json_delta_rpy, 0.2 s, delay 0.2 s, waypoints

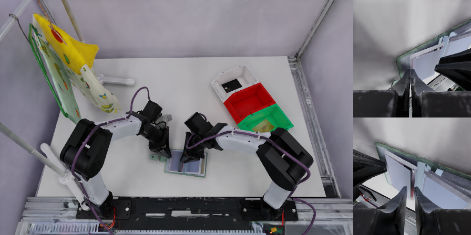R 191 6 26, 6 48 -87, -10 -87 -49, 12. L 214 67 18, -11 -55 -83, -12 -82 56, 0. Camera -134 2 972, 48 3 -88, 1 -100 -3

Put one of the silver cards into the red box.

{"right": {"position": {"x": 0.9, "y": 5.6, "z": 3.8}, "rotation": {"roll": 0.4, "pitch": 0.1, "yaw": -1.4}, "grip": 0.15}, "left": {"position": {"x": 1.8, "y": 3.5, "z": -2.6}, "rotation": {"roll": 1.2, "pitch": -0.9, "yaw": -0.3}}}
